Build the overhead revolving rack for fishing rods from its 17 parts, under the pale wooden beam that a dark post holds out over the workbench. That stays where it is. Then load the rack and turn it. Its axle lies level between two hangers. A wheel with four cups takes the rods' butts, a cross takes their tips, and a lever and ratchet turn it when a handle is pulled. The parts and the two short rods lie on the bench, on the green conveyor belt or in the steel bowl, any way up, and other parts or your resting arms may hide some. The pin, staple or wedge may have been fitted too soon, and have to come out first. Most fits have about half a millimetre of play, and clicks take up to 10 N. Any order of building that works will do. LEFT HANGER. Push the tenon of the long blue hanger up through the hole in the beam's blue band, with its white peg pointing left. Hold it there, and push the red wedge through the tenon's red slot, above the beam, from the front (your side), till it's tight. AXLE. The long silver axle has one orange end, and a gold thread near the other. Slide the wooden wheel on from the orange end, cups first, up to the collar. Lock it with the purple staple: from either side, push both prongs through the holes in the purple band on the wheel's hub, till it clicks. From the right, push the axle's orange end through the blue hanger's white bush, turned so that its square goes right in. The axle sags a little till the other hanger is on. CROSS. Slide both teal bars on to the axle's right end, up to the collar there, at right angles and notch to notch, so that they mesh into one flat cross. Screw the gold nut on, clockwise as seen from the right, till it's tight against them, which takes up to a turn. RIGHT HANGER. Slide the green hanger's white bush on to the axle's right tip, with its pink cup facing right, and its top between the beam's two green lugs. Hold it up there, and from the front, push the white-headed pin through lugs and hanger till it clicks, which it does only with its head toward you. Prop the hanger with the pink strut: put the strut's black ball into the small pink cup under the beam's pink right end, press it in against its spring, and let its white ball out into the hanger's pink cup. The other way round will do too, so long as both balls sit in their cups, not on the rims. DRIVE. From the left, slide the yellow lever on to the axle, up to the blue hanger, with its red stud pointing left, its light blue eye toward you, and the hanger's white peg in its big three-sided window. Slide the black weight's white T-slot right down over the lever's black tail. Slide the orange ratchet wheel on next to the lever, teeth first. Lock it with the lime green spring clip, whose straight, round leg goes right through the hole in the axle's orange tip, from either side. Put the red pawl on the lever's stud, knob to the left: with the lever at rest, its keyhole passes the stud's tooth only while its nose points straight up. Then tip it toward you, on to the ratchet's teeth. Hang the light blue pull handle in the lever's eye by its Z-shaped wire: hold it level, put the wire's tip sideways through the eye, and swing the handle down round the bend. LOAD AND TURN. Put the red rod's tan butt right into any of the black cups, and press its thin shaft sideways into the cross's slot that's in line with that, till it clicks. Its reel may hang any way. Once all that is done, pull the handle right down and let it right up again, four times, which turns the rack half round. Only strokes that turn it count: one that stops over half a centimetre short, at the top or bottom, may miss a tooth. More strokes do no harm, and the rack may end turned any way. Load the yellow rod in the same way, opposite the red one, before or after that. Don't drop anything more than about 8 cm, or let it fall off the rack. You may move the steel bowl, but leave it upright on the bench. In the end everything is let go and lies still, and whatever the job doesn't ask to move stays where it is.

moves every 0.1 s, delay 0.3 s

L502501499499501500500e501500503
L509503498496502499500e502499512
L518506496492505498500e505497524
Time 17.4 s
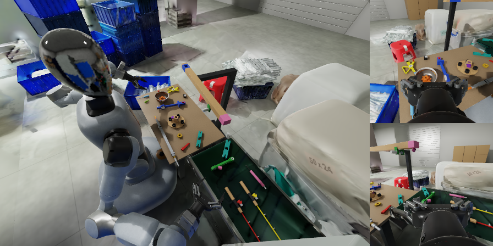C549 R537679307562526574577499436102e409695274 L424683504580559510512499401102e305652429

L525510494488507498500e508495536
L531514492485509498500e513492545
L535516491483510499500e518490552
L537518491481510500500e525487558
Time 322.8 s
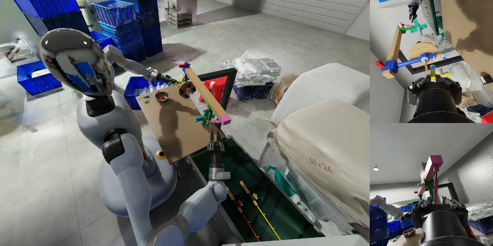C549 R541660372502463593596526508029e479646248 L488677509590500457510597521014e372617498

Le497507500
Le494505500
L498500501
L499500501
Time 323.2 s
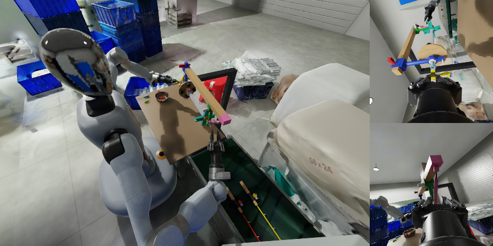C549 R541660372502463593596526508029e479646248 L489674506588487453518598507014e379620499

hold
L499501499
L500501497
L502500495
L502499495e490506499
L502498496e488507499
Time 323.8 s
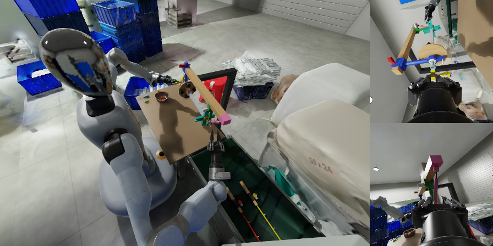C549 R541660372502463593596526508029e479646248 L489675506588487454518598506014e377621499

L501498497
L502499495
L502500495501500499490
L501499497
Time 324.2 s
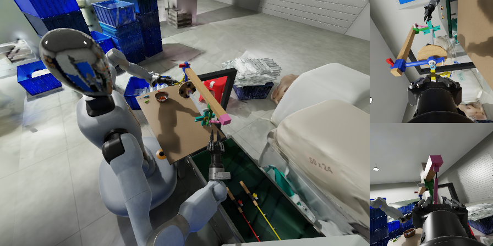C549 R541660372502463593596526508029e479646248 L490675504588487454518598507014e374622499

Le494503499
Le494503499
hold
hold
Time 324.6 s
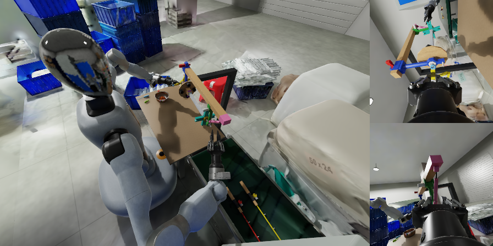C549 R541660372502463593596526508029e479646248 L490675503588487454519598507014e374622499

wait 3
L501500499
L501500498
L501500497
L501500498
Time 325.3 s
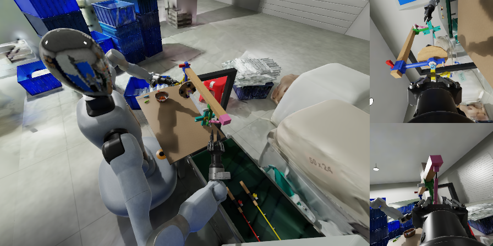C549 R541660372502463593596526508029e479646248 L490674503588486454519598507014e373623499

L501499498e493504499
L501499498e493504499
L501499498
L502499497
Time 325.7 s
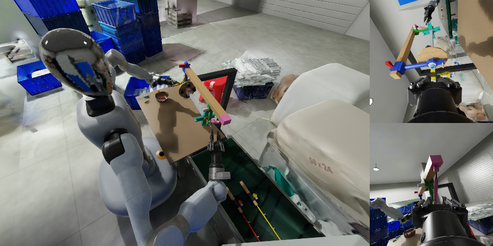C549 R541660372502463593596526508029e479646248 L491675502588487454519598507014e373623499

L502500496
L502499495
L502499497
L502499497
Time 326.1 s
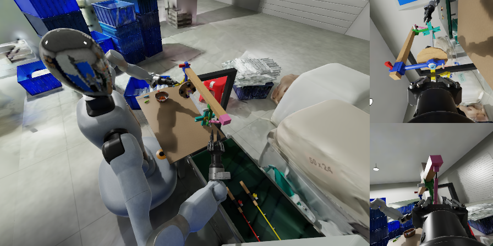C549 R541660372502463593596526508029e479646248 L491675500588487454519598507014e371624498

L502499496
L503499495
L502499497
L502499497e495503499
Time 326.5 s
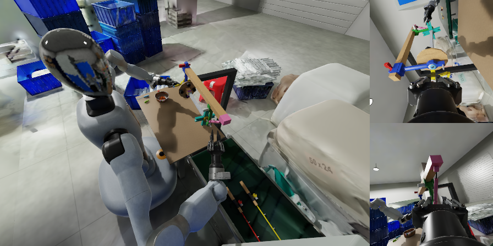C549 R541660372502463593596526508029e479646248 L491675499588487454519598507014e371624498

L502499496e494503499
L502499495
L501499496
L501499497
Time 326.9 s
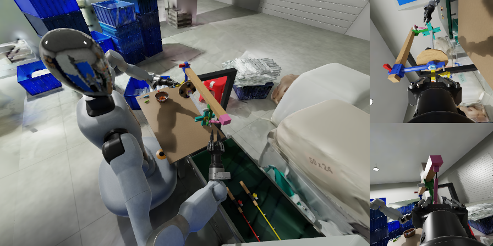C549 R541660372502463593596526508029e479646248 L492675498588487454519598507014e370625498

L502499497
L503499495
L502499496
L502499497
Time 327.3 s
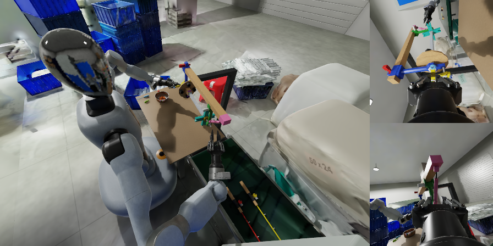C549 R541660372502463593596526508029e479646248 L493675496588487454519598507014e369625498

L502499497
L502499496
L502499497
L501499498
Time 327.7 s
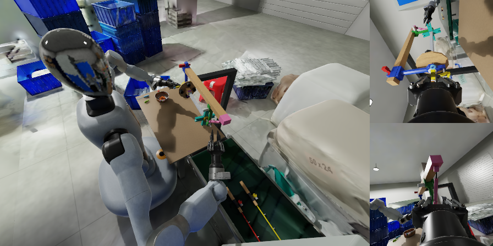C549 R541660372502463593596526508029e479646248 L493675494588487454519598507014e369625498

L501499497
L502499497
L502499496
L502499496
